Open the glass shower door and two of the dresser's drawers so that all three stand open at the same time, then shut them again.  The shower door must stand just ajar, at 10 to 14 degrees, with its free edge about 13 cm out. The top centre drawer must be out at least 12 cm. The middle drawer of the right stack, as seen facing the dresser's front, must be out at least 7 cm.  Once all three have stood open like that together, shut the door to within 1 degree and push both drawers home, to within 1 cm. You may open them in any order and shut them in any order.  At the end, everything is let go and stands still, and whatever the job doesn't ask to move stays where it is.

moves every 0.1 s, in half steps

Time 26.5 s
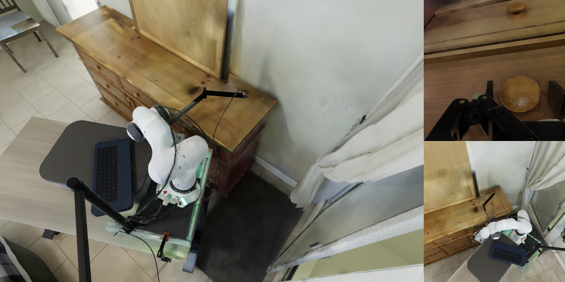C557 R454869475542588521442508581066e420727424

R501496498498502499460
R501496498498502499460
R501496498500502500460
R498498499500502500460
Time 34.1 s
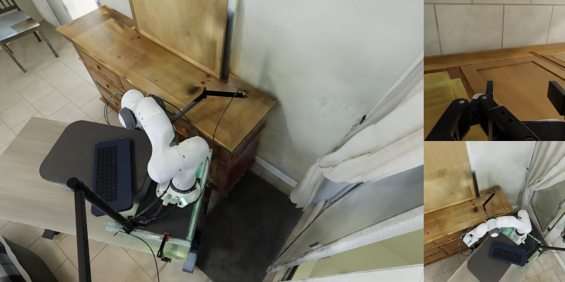C557 R372848500474590536429457555066e417710427

R438456571514498521500
R439452567514498521500e498494499
R442444566511498521500e499486502
R444438563510498523500
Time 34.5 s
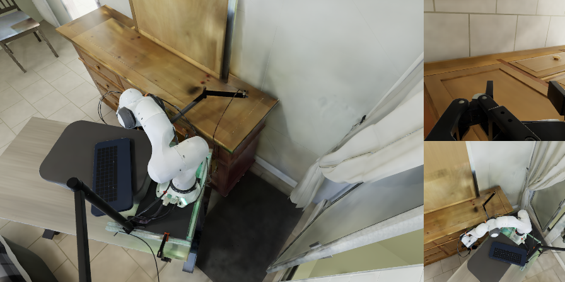C557 R357841507459582540433443548066e417708426

R448430558508502526500
R452426554504504528500
R460420552501506531500
R466416547499508532500
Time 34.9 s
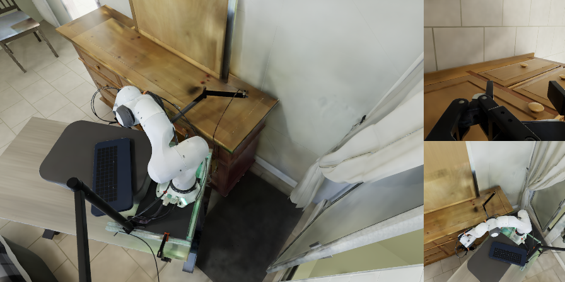C557 R345831512447573542442432545066e416705426

R473412542493510535500
R479408537490512536500
R486402532486512537500
R492398527484510538500
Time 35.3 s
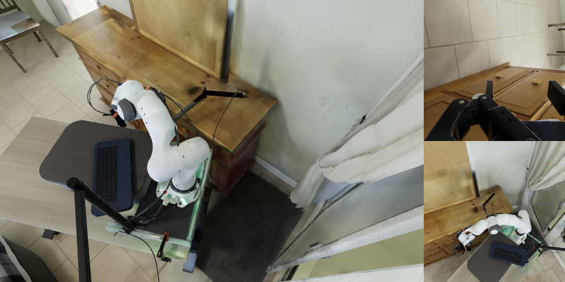C557 R332815516432560542460422548066e420699428

R500400520480510535500
R509406514480508533500
R520428510482508524500
R528450509485506516500
